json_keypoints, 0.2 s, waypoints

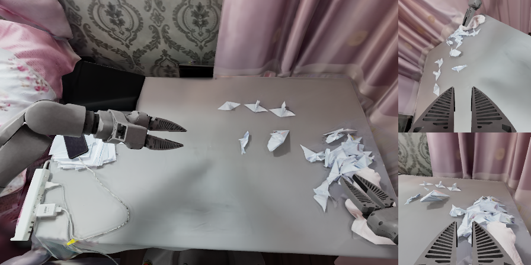R 421 -449 77, 84 19 -50, 21 -98 -1, 33. L 528 68 146, 18 -76 -62, -84 21 -50, 38. Camera 236 -21 716, 48 5 -88, 3 -100 -4
{"right": {"points": [319.9, -471.8, 137.1, 415.4, -423.5, 76.9, 426.7, -475.1, 76.6]}, "left": {"points": [506.4, 159.4, 220.5, 503.7, 74.2, 131.2, 552.1, 62.0, 160.1]}}

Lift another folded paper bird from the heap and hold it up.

{"right": {"points": [317.4, -476.4, 136.1, 413.8, -429.2, 76.1, 424.4, -481.8, 75.8]}, "left": {"points": [506.1, 160.0, 220.0, 504.2, 74.4, 131.1, 552.6, 62.9, 159.8]}}
